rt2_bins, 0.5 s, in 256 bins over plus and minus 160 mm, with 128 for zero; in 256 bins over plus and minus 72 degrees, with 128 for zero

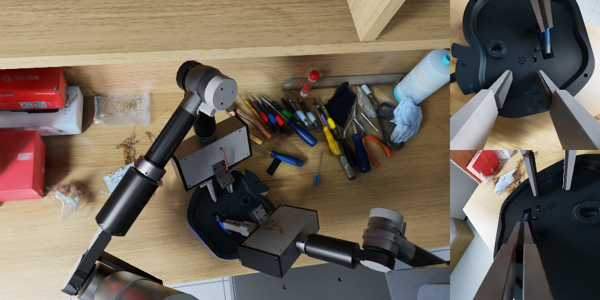R 209 302 66, 37 67 -64, 52 -72 -45, 0. L 283 311 58, -44 -20 -88, -41 91 0, 32. Camera 103 406 804, 34 -14 -93, -12 -99 11

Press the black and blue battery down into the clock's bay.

0 130 129 123 128 128 128 254 128 128 128 128 128 128 158
